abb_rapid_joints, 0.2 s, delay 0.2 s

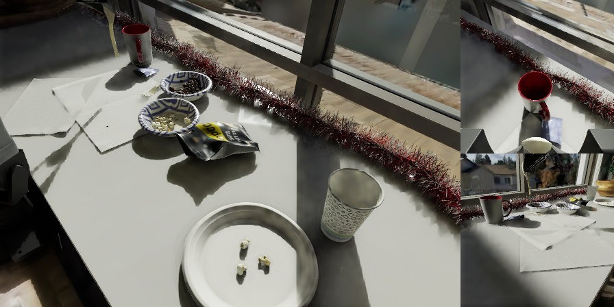R joints 36 99 98 -35 -1 -2, 387 283 214, 65 50 -57, 62 -78 2, 32. Camera 58 -543 476, 51 53 -67, 74 -67 3
MoveAbsJ [36.0,98.6,98.3,-34.7,-1.2,-2.4], vmax, fine, tool0;
g_MoveTo 31.8;

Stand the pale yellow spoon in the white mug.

MoveAbsJ [36.5,96.8,95.0,-31.7,-0.1,0.1], vmax, fine, tool0;
g_MoveTo 27.1;
